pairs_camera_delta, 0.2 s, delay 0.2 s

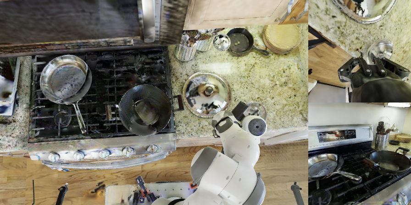R 467 105 1395, 20 2 98, 63 -77 -11, 36. Camera 1421, 0 -25 -97

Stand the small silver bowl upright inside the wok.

position x=+6 y=-2 z=+7 rotation rx=+1.5 ry=+0.3 rz=-0.8 grip=-2
